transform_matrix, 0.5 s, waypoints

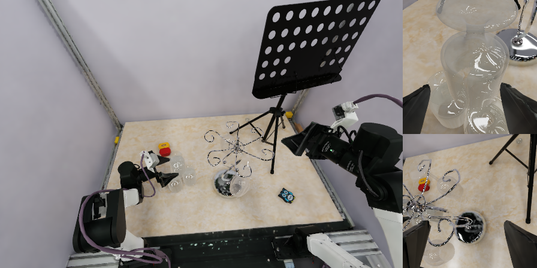R 251 -245 402, 91 27 -32, 12 -90 -41, 86. L 334 192 148, 41 -91 -3, -91 -41 1, 84. Camera -60 75 845, 64 -3 -77, -7 -100 -2
right matrix: 0.402 0.125 0.907 0.251 -0.333 -0.903 0.271 -0.245 0.853 -0.411 -0.322 0.402; gripper: 0.086
left matrix: 0.022 -0.910 0.413 0.334 -0.023 -0.414 -0.910 0.192 0.999 0.011 -0.030 0.148; gripper: 0.084

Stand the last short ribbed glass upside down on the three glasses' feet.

right matrix: 0.401 0.125 0.908 0.251 -0.333 -0.903 0.271 -0.245 0.853 -0.411 -0.321 0.402
left matrix: 0.041 -0.922 0.386 0.311 -0.066 -0.388 -0.919 0.235 0.997 0.013 -0.076 0.199
